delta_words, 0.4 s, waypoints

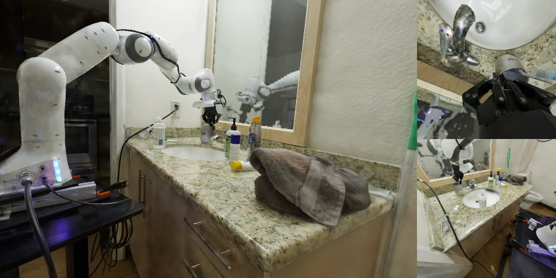R 31 104 1264, 19 97 15, -87 9 48, 14. Camera 208, 1 14 99, 100 -6 0

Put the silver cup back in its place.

R right 2 up 1 away 2 tipaway 0 close 14
